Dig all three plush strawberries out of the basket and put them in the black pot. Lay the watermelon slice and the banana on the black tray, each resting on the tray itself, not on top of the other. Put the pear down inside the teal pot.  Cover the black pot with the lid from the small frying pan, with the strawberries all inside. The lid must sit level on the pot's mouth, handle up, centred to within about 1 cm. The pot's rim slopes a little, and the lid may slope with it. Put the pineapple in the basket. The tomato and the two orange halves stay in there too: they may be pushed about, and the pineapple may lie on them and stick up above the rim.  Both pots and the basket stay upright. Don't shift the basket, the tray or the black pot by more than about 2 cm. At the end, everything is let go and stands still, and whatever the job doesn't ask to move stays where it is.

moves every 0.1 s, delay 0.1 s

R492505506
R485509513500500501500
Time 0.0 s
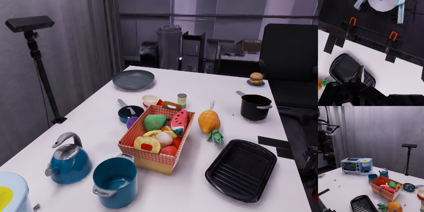C529 R594530323529594515505514401088e691446324

R471518526499500503500
R460525539499500503500
R449533551498500504500
R442539557497500504500
R437542560497500505500
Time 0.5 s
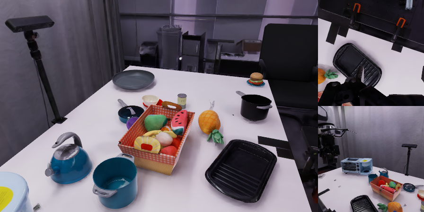C529 R582537333524596514503514401088e683444325

R435543561497499505500
R433541561497499506500
R431539561497499506500
R429539561497499506500
R428539562497499506500
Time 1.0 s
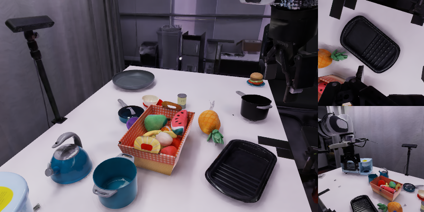C529 R561552354514599510501510400088e661440330

R428541562497499506492
R427542563497499507492
R427542564497499507494
R427543563496499507500
R426543562496499507500
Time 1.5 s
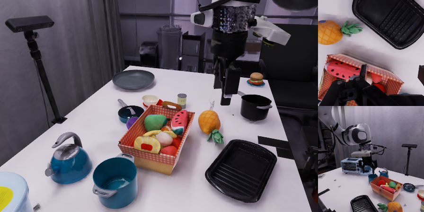C529 R538567375504600507499507400080e635444340

R425543561495499507500
R425543560496499507500
R426543559496499507500
R431540554496499507500
R436537550497499506500
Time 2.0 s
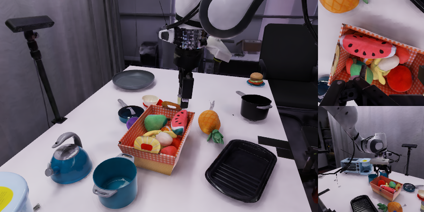C529 R516582396496600503499503400080e613456353

R445531541497499505500
R452527533497499505500
R463520521497499504500
R473514514498499503500
R482507508498499502500
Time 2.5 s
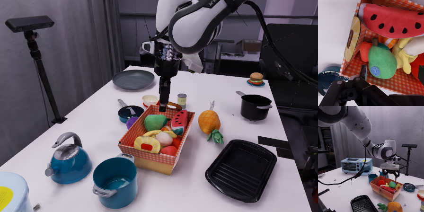C529 R502593408492600502498502400080e601470361

R487502504
R490499502
R492498502
R493498502
R495499502
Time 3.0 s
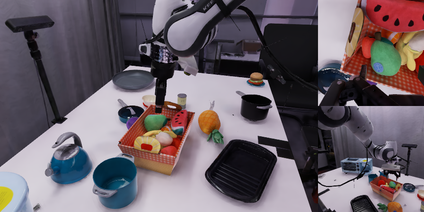C529 R499594410491600502499501400080e599474362

R498500501
hold
hold
hold
hold
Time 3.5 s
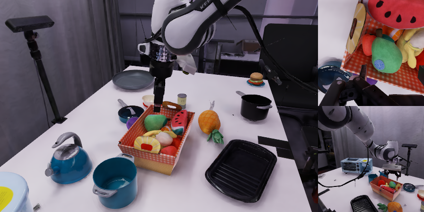C529 R498594410490600500499500400080e599475363

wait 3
R495510501500501500500
R490520502500502500500
R487532502500504500500
R485541502500505500500
R485545502501505500500
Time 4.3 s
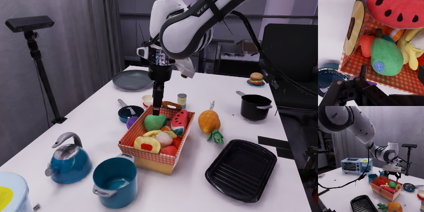C529 R497599410491600499499499400080e597478364

R484545502502504501500
R485536502502503502500
R486527503503503502500
R490514502503503502500
R494505501503503502500
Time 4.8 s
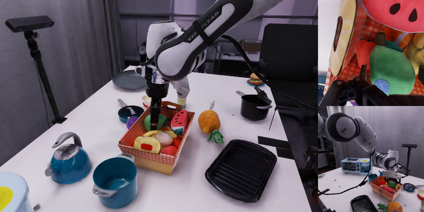C529 R495613410492600498497498400080e592487366

R495501501503503502500
R496501501503503502500
R496501501503502502500
R496501501503502502500
R497501500503502502460
R497501500502502502460
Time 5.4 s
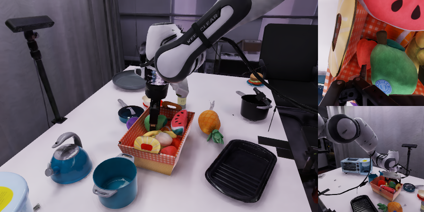C529 R494613410492600498497498400079e592488366

R499502500502502501460
R501502500502501500460
R502502501502501500460
R503502501501500500460
R503501501501500500460
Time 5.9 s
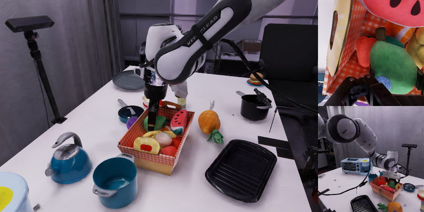C529 R493613410490599500495499400057e592488366

R503500501500500499460
R503500500
R502499500
R502499500
R502499500
R502499500
R502499500
R502499500
R502499500
R502499500
R502499500
hold
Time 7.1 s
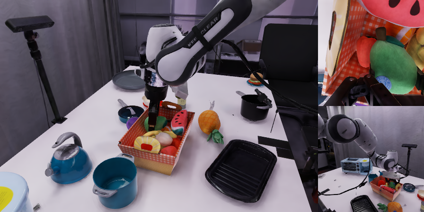C529 R493614410490600500495500400057e592488365

hold
hold
R504490499
R508481497
R509468496
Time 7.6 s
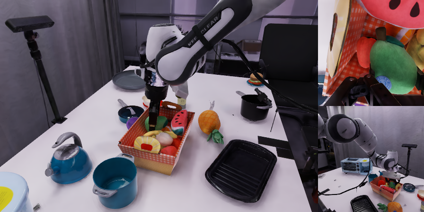C529 R494613410491600500495500400057e592487365

R509458494500500502490
R506441487500500504490
R504429480500500505490
R493426460500500507490
R483428443500500508490
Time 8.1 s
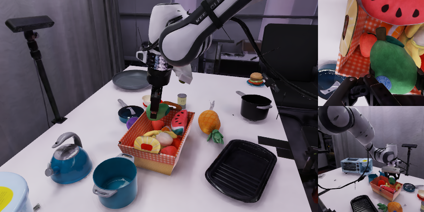C529 R495597409489599501495501400057e597477362

R472447424499499509490
R464465415499499509490
R459484412500500509490
R455496415500500511490
R453506419501500511490
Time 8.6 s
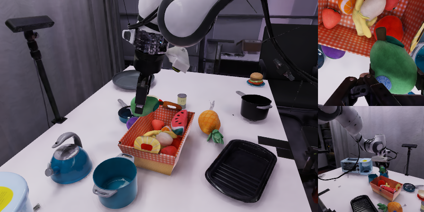C529 R484580381481598501495500400057e601467351

R452513422501500511490
R454525435501500511490
R456534446501500510490
R462540467501501509490
R466543484501501508490
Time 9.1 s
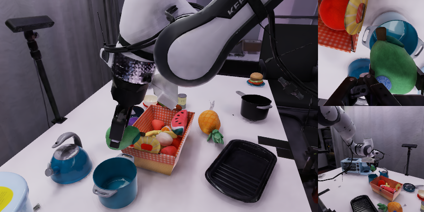C529 R473586353473596501496500400057e595470342

R474535496500501507490
R481526502500500506490
R483513503500500505490
R484504502500500505490
R483498501500500505490
